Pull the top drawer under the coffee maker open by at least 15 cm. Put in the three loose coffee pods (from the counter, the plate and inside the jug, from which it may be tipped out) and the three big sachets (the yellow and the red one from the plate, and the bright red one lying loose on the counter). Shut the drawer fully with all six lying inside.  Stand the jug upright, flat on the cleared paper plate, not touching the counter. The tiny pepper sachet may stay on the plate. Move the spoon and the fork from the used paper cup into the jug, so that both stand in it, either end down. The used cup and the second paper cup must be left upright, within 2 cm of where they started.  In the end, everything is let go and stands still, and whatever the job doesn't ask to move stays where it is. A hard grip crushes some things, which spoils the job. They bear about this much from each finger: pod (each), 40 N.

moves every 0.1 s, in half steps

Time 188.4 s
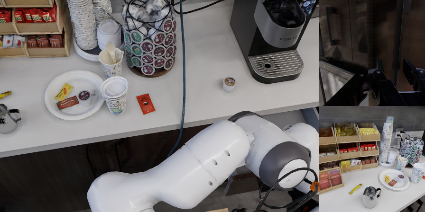C555 R617807375485557581490418556036e557675347

R509428449
R485394448
R461366458
R422362492501500496500
R392368518500494494500
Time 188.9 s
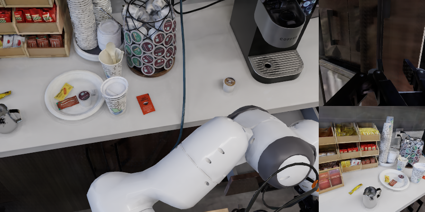C555 R615792366483557580488418556036e554664345

R367382543496482487500
R389418540496486489500
R387428541493480485500
R395440534493480483500
R397442531492478482500
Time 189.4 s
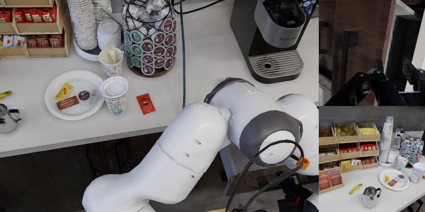C555 R597778373475559577474420554036e543646349

R401442532491478480500
R402442536491478480500
R400442536493478479500
R402444536494478481500
R400444534494478481500
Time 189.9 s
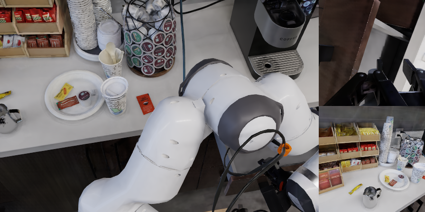C555 R583771380469564570457425550036e531634350

R400446534494478481500
R402446534494478481500
R400446534496478480532
R400446534496476480532
R401448532496478480530
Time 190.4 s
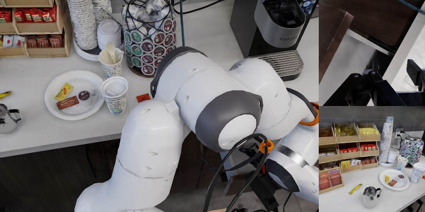C555 R568763388464570562442431544052e518623345

R401448532496478480521
R399448533498478482512
R400450534498478482500
R398450537496478482500
R397452538496478482500
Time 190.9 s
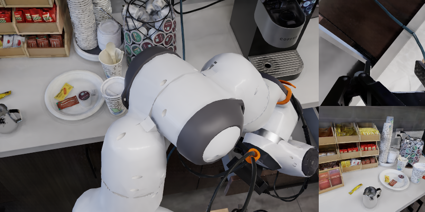C555 R553757395462575554428439534069e508615336

R399454539496478482500
R399454539496478482500
R400456536496478482500
R402458536497480484500
R402460536497480484500
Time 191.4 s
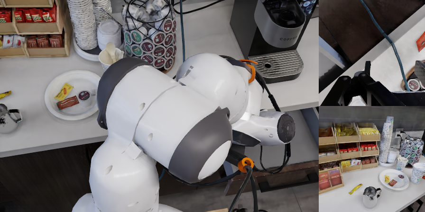C555 R538750404460580545418447521069e501611327

R402460536496480482500
R406462534496480482500
R405462537496480482500
R405462537496480482500
R408464534498480482500
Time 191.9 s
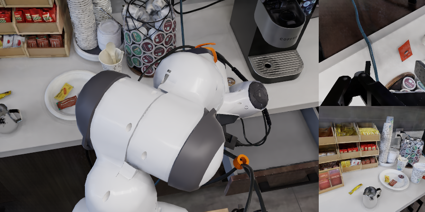C555 R522745412461585535411456508069e496609321

R408466534498480482500
R408466534498478482500
R412466535498480482500
R411466537499478484500
R412464541499478484500
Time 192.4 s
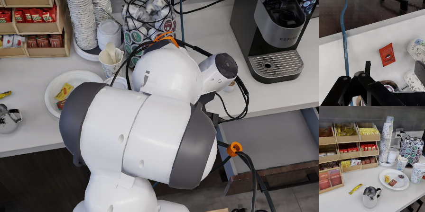C555 R507740419464590526407465493069e493608319

R414466545501480483500
R412466547501480483500
R410468548501478483500
R412468547501478483500
R412472547499478484500
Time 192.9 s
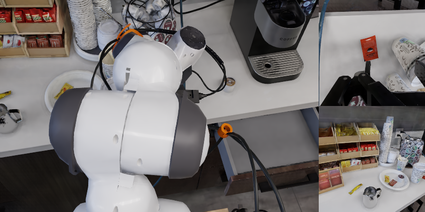C555 R492735427470593519406474477069e490608320

R410476548499478484500
R410480548498478486500
R406482547496478487500
R404484548494476487500
R403484546494476487500
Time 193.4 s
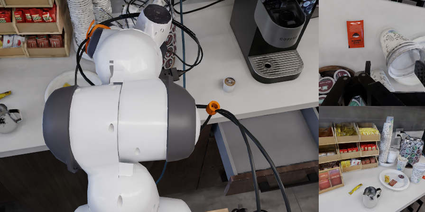C555 R477731435477596513409484462069e487609324

R402488546494476487500
R400490547494476487500
R401492545494476487500
R397496546495476485500
R395500544495476485500
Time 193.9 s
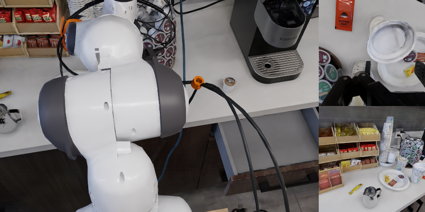C555 R462729443485599507415491447069e483611333

R395504540496476487500
R393518534494476487500
R396530529494476487500
R399536526494476487500
R408554515494476487500
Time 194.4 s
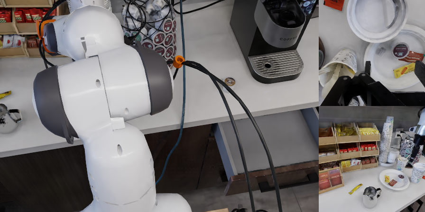C555 R447733448493600503425497434069e478615343

R416564506496478487500
R426568499496480487500
R442550498497486490500
R452544494499492496500
R462536493
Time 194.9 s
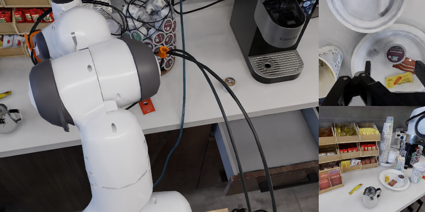C555 R439745447501600498433499426069e474620351

R468532491
R467530494
R466526492505500503500
R465522490507500502500
R467520490507502502500
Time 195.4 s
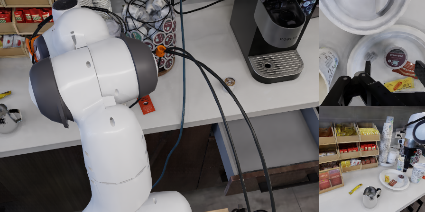C555 R438750447501600497433499426069e473622354

R469518487507502502500
R470518486505502503500
R470516486505502503500
R471510488505502503500
R472504490505500503500
